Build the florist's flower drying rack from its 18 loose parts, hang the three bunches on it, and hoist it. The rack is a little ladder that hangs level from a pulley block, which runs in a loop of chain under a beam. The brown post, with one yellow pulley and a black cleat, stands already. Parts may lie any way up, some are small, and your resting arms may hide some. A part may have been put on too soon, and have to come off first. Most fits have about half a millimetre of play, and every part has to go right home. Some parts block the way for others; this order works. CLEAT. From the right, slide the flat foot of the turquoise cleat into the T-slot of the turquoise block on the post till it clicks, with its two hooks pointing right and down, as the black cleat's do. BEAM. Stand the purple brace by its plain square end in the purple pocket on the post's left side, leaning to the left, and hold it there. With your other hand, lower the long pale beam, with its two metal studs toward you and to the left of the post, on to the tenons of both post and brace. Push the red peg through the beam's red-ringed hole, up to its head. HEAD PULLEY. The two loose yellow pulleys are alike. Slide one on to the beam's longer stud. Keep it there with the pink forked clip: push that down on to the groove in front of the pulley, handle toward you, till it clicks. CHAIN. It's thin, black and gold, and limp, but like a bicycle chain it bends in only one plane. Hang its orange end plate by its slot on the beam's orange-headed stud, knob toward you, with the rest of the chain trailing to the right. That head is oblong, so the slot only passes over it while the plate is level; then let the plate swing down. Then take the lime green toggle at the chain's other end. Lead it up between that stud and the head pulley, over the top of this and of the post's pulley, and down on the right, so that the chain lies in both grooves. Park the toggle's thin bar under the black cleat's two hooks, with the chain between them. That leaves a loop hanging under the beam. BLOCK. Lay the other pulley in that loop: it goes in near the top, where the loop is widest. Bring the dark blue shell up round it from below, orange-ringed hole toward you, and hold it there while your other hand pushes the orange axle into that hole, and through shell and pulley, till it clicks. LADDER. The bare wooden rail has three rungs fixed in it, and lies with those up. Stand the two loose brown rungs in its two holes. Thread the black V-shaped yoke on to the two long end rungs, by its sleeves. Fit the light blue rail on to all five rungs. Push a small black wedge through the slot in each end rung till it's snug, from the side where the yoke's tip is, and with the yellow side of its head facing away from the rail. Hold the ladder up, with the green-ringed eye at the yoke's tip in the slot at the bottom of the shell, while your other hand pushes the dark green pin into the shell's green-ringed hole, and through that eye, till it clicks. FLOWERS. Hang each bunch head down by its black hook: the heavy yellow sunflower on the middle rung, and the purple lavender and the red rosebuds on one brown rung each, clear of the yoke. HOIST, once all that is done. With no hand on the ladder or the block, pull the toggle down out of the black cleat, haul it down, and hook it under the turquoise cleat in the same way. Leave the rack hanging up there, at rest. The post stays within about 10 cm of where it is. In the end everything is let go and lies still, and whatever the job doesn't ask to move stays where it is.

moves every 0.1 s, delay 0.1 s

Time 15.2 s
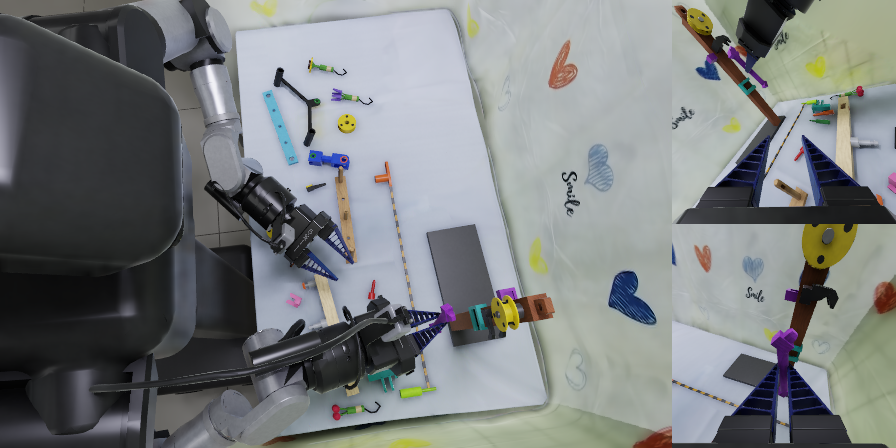C576 R548679255592522533537481409013e431673196 L506708277570516431433547443049e436663379

R501498499 L483536482497516525500
L488540487500517525505
L492537489500517522500
L499522495500510512500e486517485
L501516501500504509500
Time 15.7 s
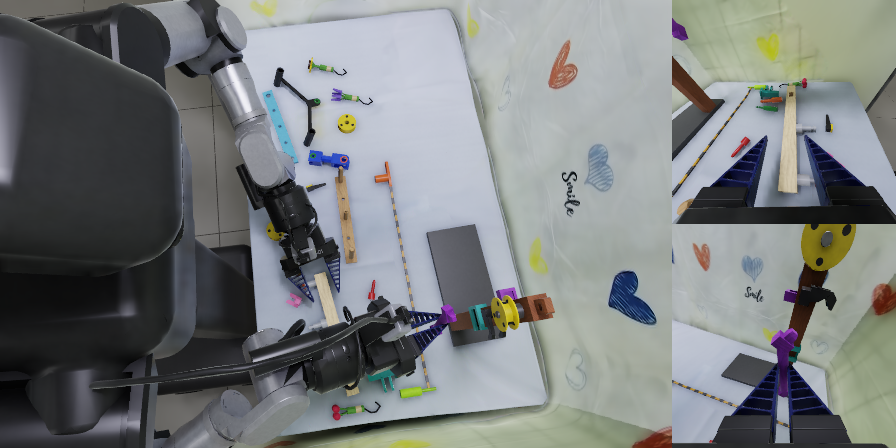C576 R548679255592523532537480409013e431673196 L497725268537537415407512465056e443663378

L501513500500504508500
L500508498500504505500e503505493
L502505499501502502500
L501503499
hold
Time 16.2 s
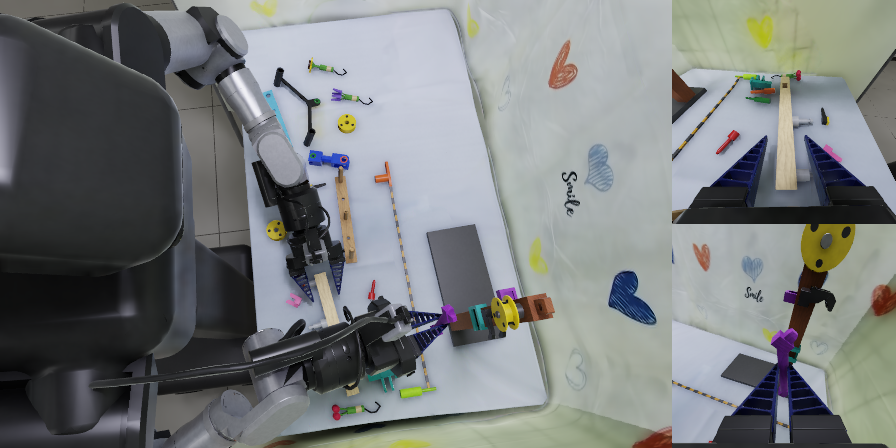C576 R548678255592522532537480409013e431673196 L497730268526541413404501472056e443666374

hold
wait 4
L501506495500500501495
L502511492500500501495
L503511492
L504510495
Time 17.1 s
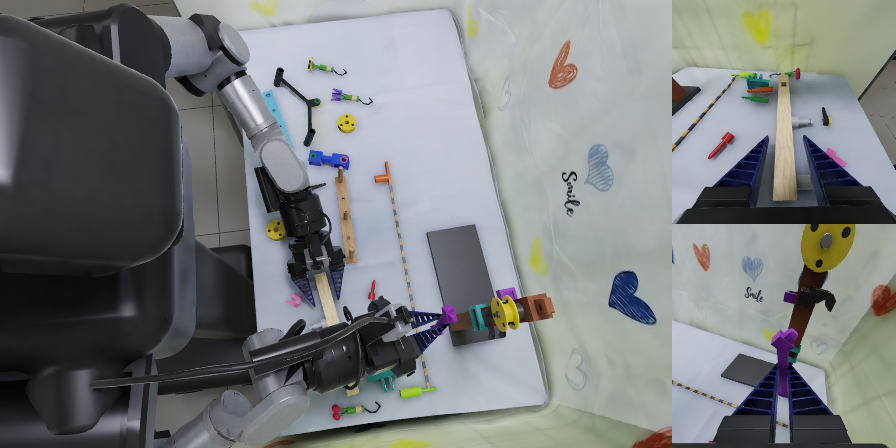C576 R548678255592522532537479409013e431673196 L497734265525541412404500473052e444668371

L503508495
L502506496
L501504497
L502504498
L502505497
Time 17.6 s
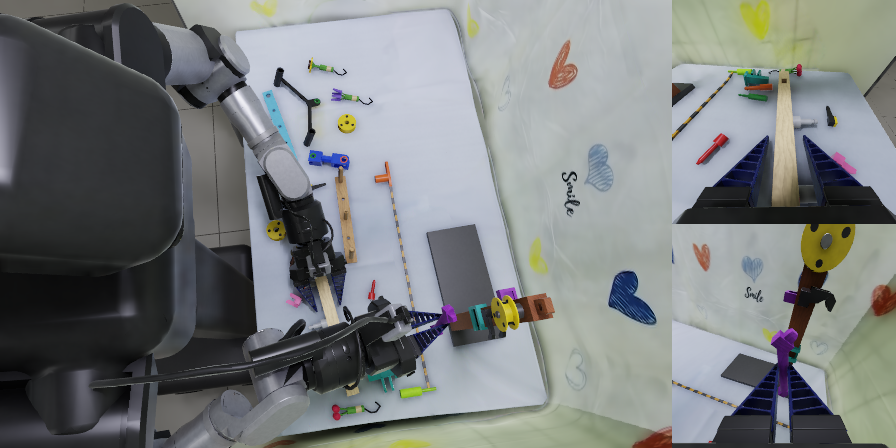C576 R548678255592522532537479409013e431673196 L498737263525541412404500473052e443671367

L502506496
L501504498
hold
hold
L501499500500500500460
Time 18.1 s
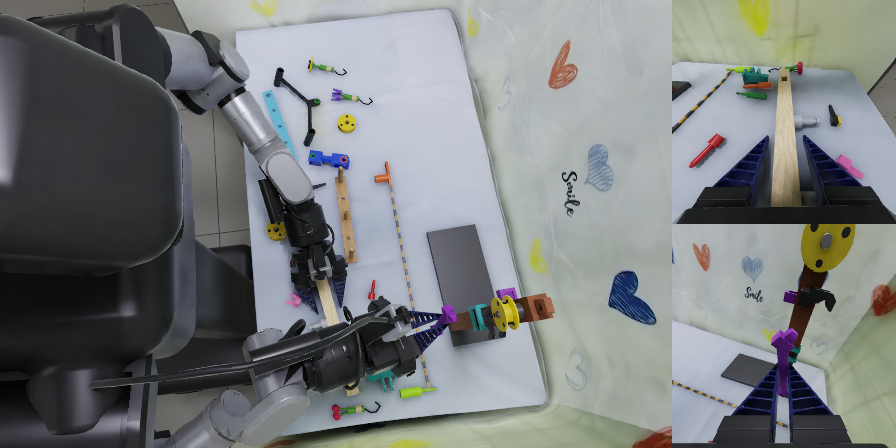C576 R548678255592522532537479409013e431673196 L498739262525541413404500472052e443672365

L501499500500500500460
L501500500500500500475
L500500500500500500487
L500500500500500500487
L500500500500500500487
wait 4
R504495512498499503490 L500491500
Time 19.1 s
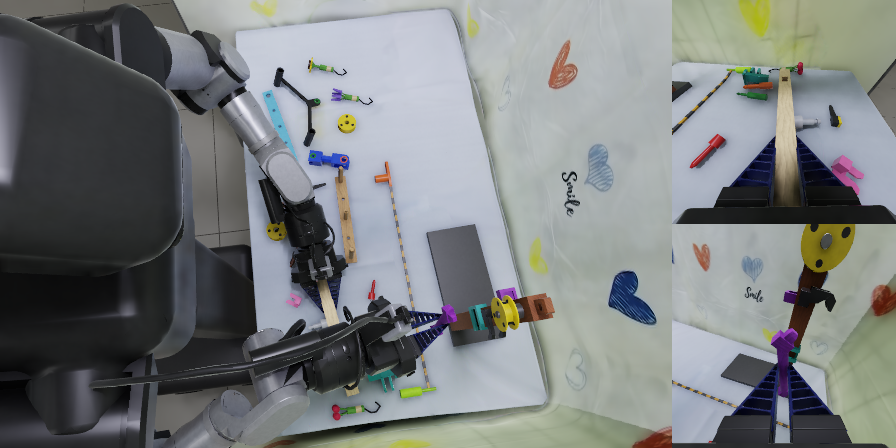C576 R548678255592522532537479409013e433674197 L499739262525541413404500472026e444671366

R508490525495498505490 L500483500
R513477541493495504490 L502472509
R515471547490495504490 L502467519
R515461544487495500490 L504466532
R514458541485496497490 L504466538
